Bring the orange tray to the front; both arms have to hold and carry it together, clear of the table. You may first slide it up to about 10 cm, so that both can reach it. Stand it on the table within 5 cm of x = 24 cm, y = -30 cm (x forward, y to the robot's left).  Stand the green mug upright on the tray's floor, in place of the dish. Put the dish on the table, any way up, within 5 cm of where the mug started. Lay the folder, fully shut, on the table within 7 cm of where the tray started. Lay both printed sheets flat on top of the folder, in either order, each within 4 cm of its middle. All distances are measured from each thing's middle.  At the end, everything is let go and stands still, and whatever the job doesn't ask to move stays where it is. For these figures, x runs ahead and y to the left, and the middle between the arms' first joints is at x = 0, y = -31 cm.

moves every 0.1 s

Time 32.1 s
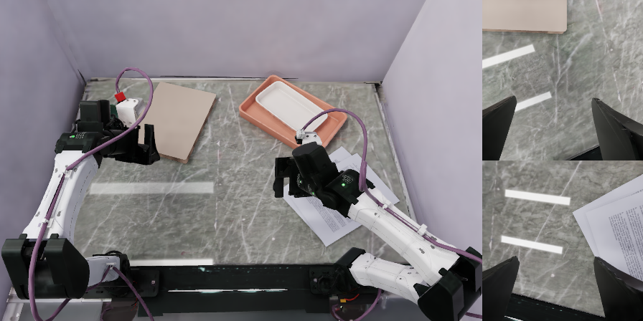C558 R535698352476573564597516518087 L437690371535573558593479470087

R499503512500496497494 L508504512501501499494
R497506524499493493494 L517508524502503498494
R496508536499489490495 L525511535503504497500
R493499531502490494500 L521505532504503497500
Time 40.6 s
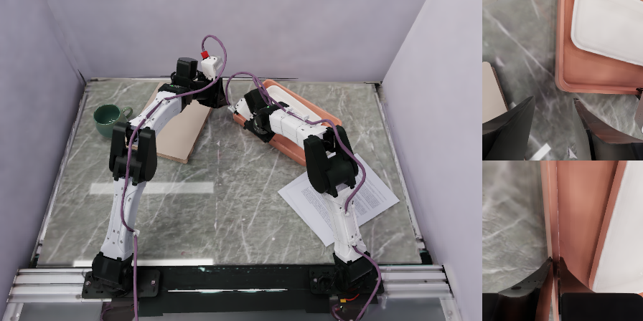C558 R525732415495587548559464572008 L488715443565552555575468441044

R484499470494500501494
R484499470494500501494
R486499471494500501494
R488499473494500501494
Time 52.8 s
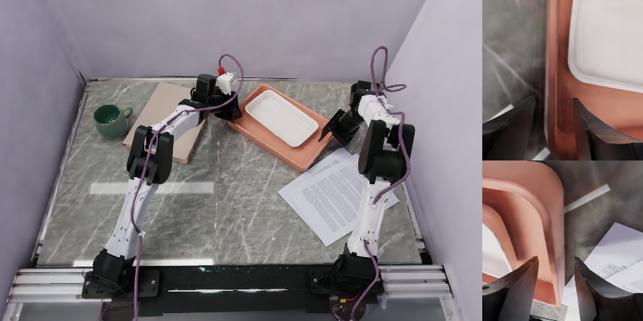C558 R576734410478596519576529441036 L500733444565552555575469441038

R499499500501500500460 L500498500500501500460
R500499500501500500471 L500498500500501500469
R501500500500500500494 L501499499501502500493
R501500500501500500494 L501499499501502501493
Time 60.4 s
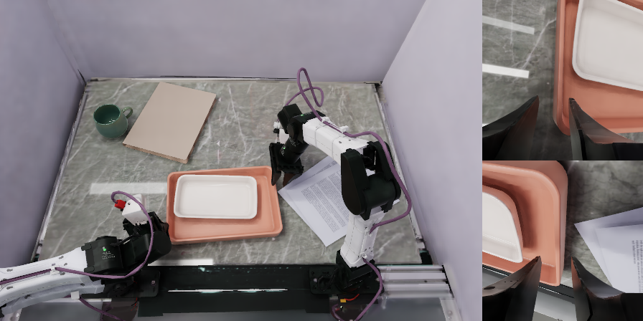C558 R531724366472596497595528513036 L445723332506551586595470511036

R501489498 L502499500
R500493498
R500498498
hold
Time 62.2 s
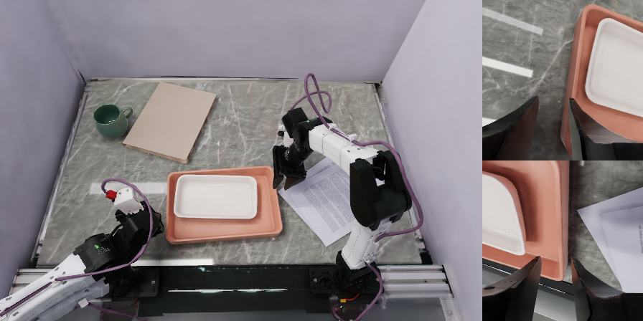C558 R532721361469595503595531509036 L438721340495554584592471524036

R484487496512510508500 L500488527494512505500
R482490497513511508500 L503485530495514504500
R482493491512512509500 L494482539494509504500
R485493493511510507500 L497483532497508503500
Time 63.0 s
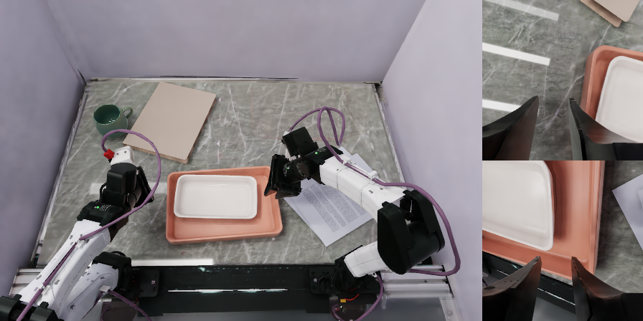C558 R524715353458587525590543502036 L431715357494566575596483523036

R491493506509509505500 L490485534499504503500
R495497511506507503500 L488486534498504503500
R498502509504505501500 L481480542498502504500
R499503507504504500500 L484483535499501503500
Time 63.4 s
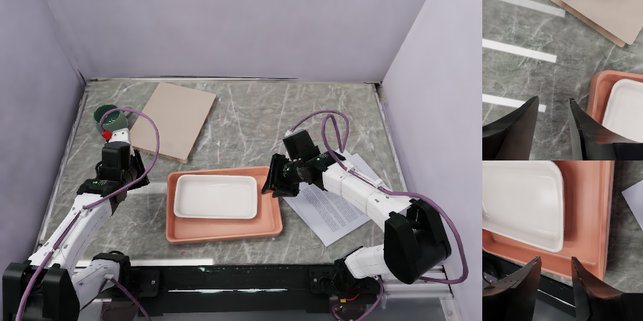C558 R522713354456585531589546499036 L426711368491570571597488523036

R500504506503504499500 L484488533498502503500
R500503505503503499500 L482490531497502503500
R499500504 L476487539496501504500
R499500502 L481492530495501503500
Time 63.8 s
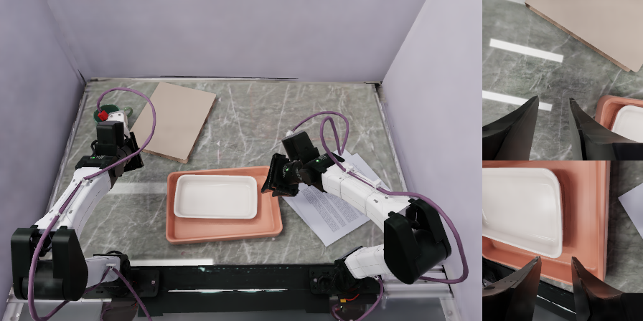C558 R523714355458584534589545498036 L421708377489571570597492524036

L480495525494501503500
L478497524492501504500
L472497530491500504500
L478499523493500503500
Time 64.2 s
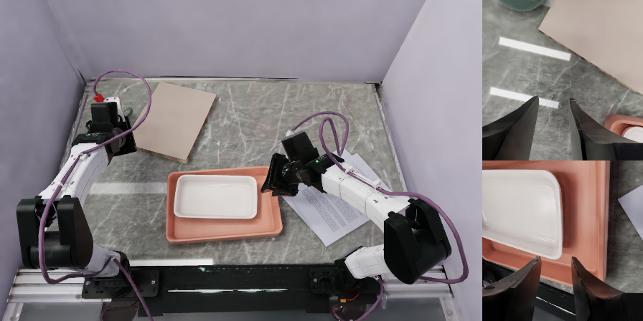C558 R522714355458584535589545498036 L414706389485574566597498525036

L477501520492500503500
L475502520491500504500
L469499529491499504500
L474502521492500503500
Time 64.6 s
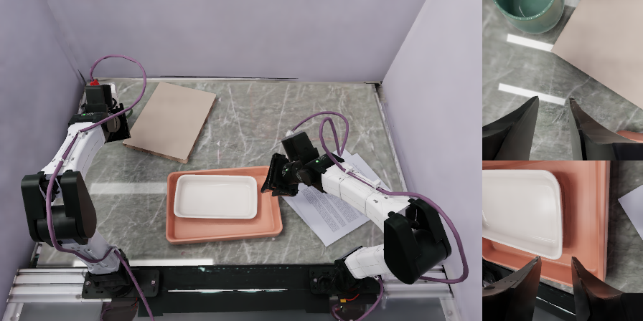C558 R522714355458584535589545498036 L408705398482577562597503525036

L474505518491500504500
L472505517490500504500
L467503526490499505500
L470505518492498504500
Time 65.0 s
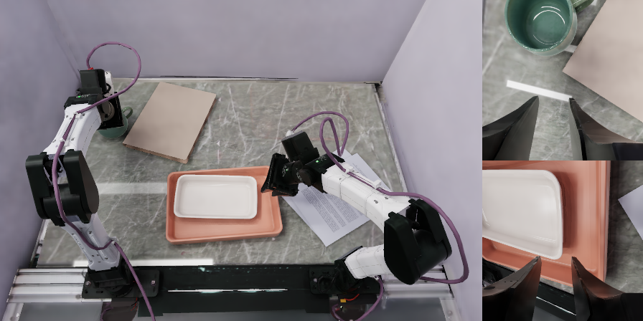C558 R522714355458584535589545498036 L401704408479579558597507525036

L469507514491498504500
L469506514489498505500
L465503522490498506500
L469505516491498505500
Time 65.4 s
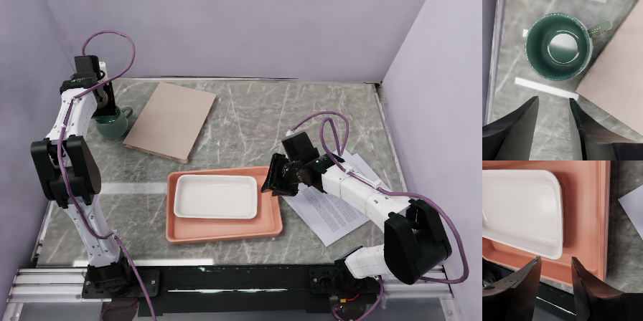C558 R522714355458584535589545498036 L393704417475580554596513526036

L472509507490498504500
L475508502490498503500
L476505505491498503500
L478506504492497503500
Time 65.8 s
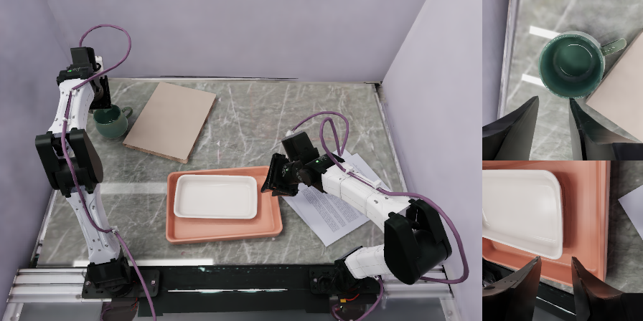C558 R522714355458584535589545498036 L388704422472582550595517526036

L481508499492498502500
L483509497492498502500
L484507496493498502500
L483506497494498502500
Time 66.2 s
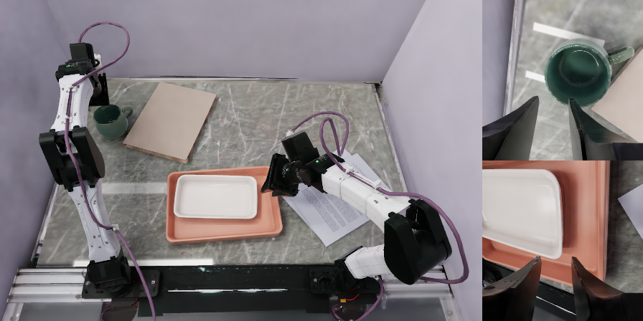C558 R522714355458584535589545498036 L386705425471583547595519525036

L484506497494498502500
L483506497494498501500
L485507496494498501500
L488508493494498501500
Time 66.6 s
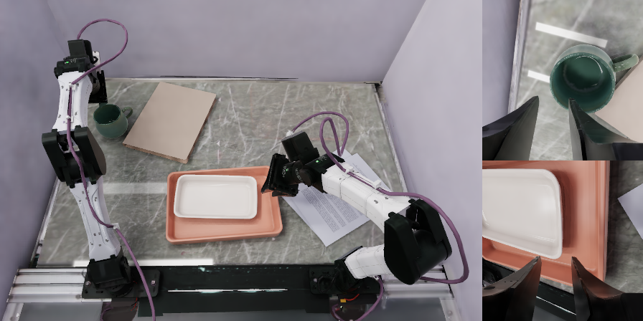C558 R522714355458584535589545498036 L384705427470583546595520525036

L490508490495498501500
L491507491496498500500
L491506493496498500500
L491506493496498500500
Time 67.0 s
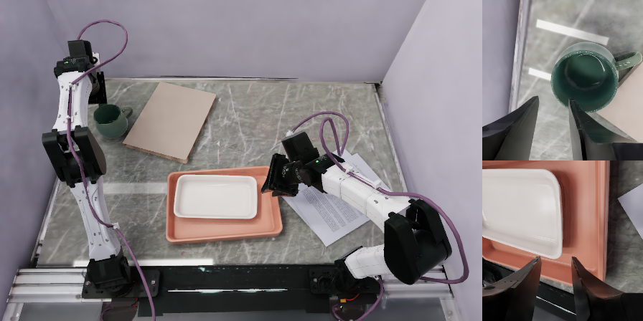C558 R522714355458584535589545498036 L383705426469584544594521525036

L492505493497498500500
L494504495
L497502497
L500502499
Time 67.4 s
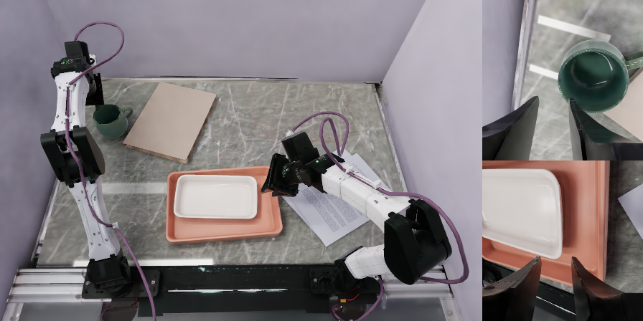C558 R522714355458584535589545498036 L381706425468585543594522527036

L502502499
L502502499
L502502499
L502502499
hold
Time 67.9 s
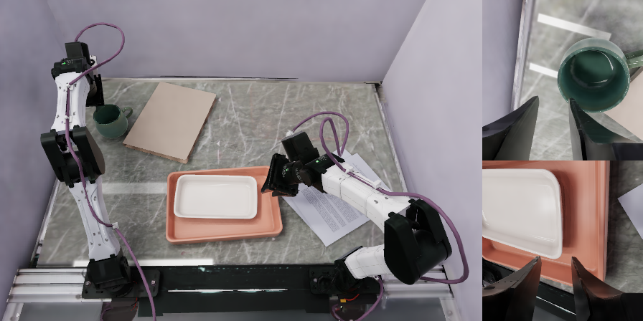C558 R522714355458584535589545498036 L381707424469585542594522526036

hold
L501497501
L501497501
L500497502
R493513502 L498511505
R485526504500499500500 L496525508
R483531505 L496530509
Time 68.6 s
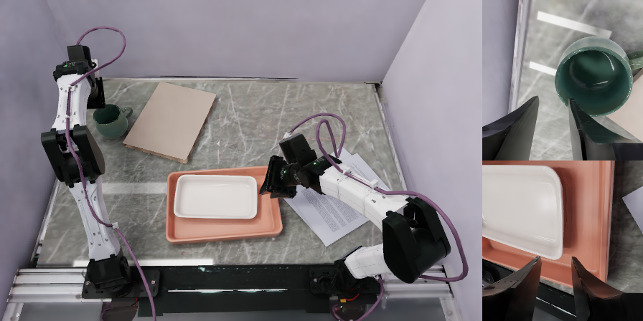C558 R521718354458585533589545499036 L381711424469586540594522526036

R480537509500499501500 L494531510
R479536513 L491528512503500501500
R478532515504501502500 L490527512503500501500
R479529514504501502500 L489525510503500501500
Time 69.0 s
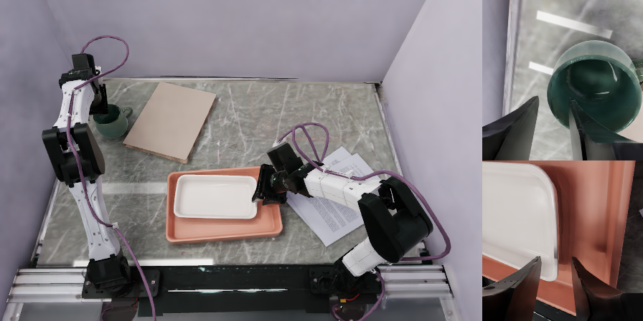C558 R516729354458586529590544500036 L380718425469586540594522526036

R482522513504502502500 L491519509
R486517514504503503500 L493514507
R490511512503503502500 L495508507
R494507509503502502500 L495506505
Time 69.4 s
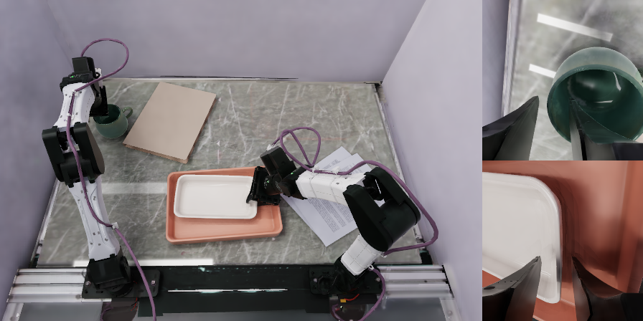C558 R512734356457585531589545501036 L379721426468585542594522526036

R497504507502502501500 L496507504
R498503506 L496507503
R499504505 L498507501
R499504504 L499504500
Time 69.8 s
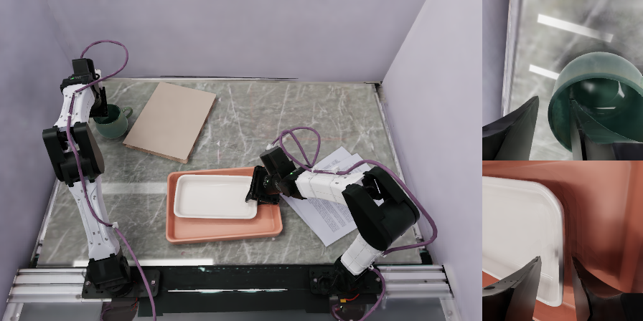C558 R511734357457584532589545501036 L378723427468585542594522526036

R499504504501502500464 L500499501500500500464
R500504502500501500464 L501498501500500500464
R500502501500501500476 L501498500500500500477
L501498500500500500494
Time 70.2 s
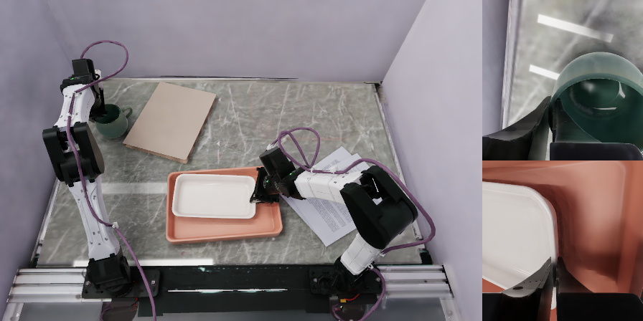C558 R512735357458584533590545500006 L378723427468585542594522526007

L501498500500500500494
L501498500500500500494
R498490500 L502484499
R498480500 L502471499
R500467501 L509453490
R501455502 L514435485
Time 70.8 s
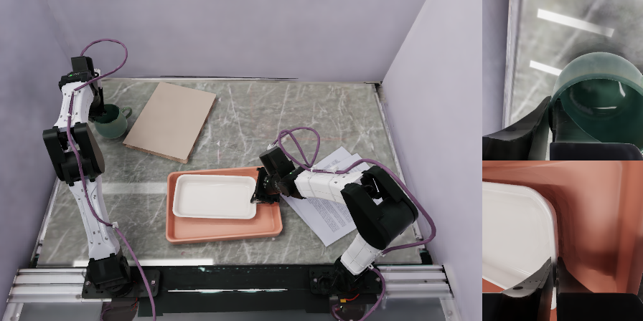C558 R513734357460586532590543499006 L378721425469587538594523525007

R501450504 L513441487504500501494
R498450507503499504496 L510444491506500501494
R498456507504499504496 L507445500510500502494
R499464506503499503496 L506450505510500502494
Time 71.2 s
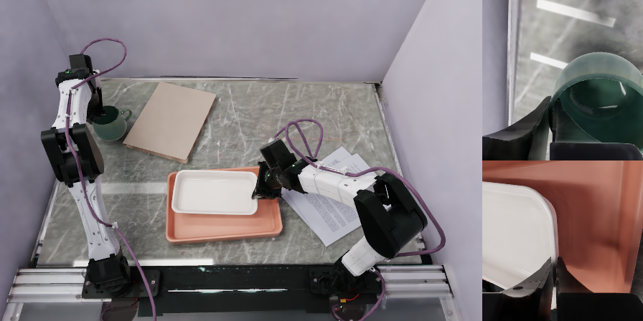C558 R513726356461586531591542498006 L379718421470589534594523524007

R499467506503499503496 L506455505510500502494
R498467507504499504496 L506457505510500502494
R497465509505498505496 L505460506510499502494
R497463509505498505496 L504466505508499502494
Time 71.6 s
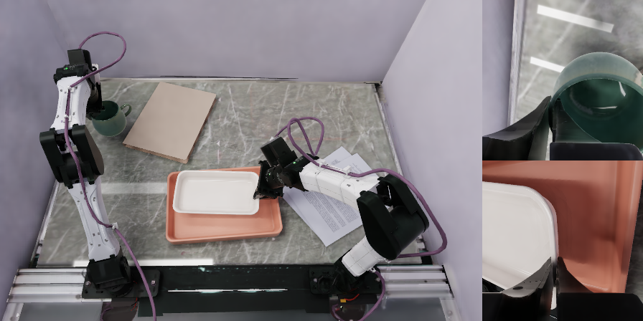C558 R514724356462588530591540496006 L381711421469587539594522525007

R496464510505498505496 L501478504506499501494
R495467509506498506496 L498492502
R495470507506498506496 L498504500
R496473507506498505496 L497509500
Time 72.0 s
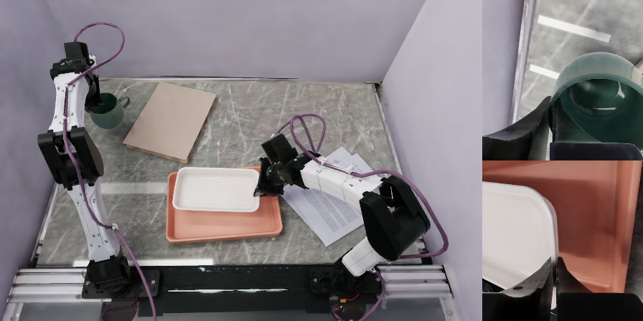C558 R514722357462588530591541496006 L382705422468585543594522526007

R496474506505497505496 L498508500
R496475506505498505496 L498508500
R495476507505498505496 L498508500
R494481505504498505496 L498508500
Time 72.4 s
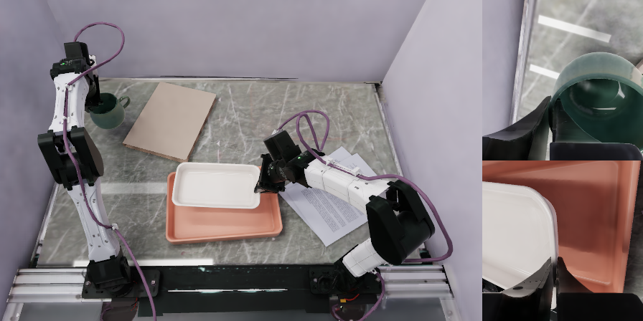C558 R514717358460585534590543498006 L382705422468585543594522527007

R495490502502498503496 L499508500
R497500498 L499508500
R499504498 L500508500
R500504498 L500507500
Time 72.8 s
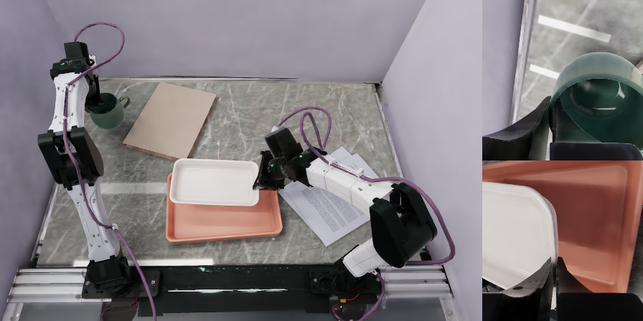C558 R513715359458584534589545500006 L382705422468585543594522527007

R500504499 L500507500
R500504499 L500507501
R500504499 L500506501
R500504499 L500505501
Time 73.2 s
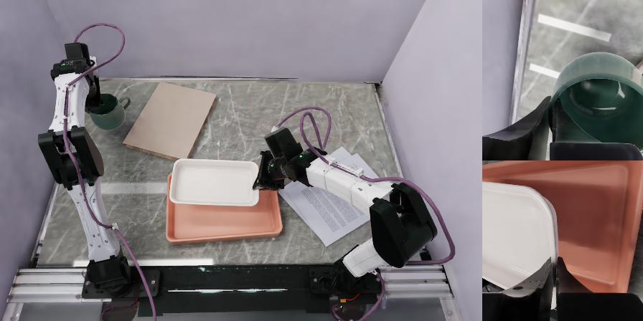C558 R513715359458584534589545500006 L382706422468585542594522526007

R500504499 L500503501
R500504499
R501504500
R501503500
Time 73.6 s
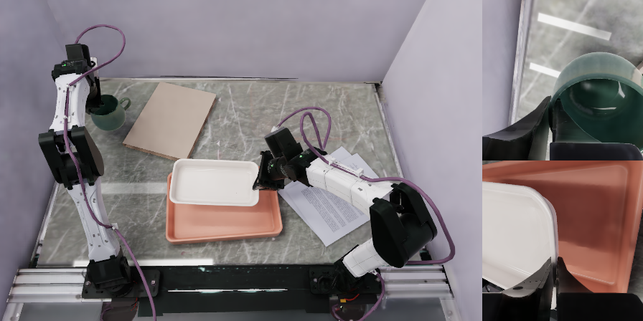C558 R513715359458584534589545500006 L382707422469585542594522526007

R501503500
R500503499
R500502500
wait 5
R511498509500499500496 L512496492500501500494
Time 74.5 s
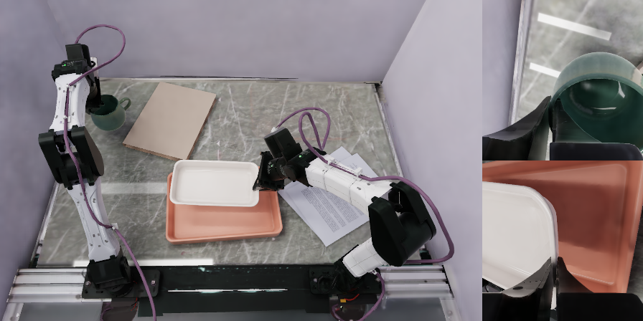C558 R513716358458584534589545500006 L382707422469585542594522526007

R522496518500498500496 L524494483500503500494
R532494526500496500496 L535491475500503500494
R527493522500496500496 L534481477502503501494
R524490521500493501496 L536467483507503501494
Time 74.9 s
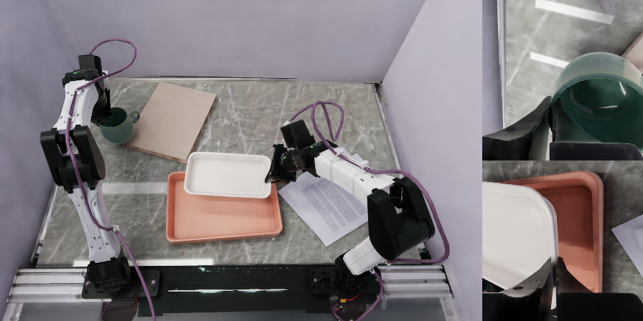C558 R522717365460585534590544497006 L388713415471589535595523522007

R521487520500491502496 L535464484510502502494
R525486523500491502496 L536472476508501501494
R522488519500493501496 L529479478505500501494
R523490517500492501496 L531484479504502501494
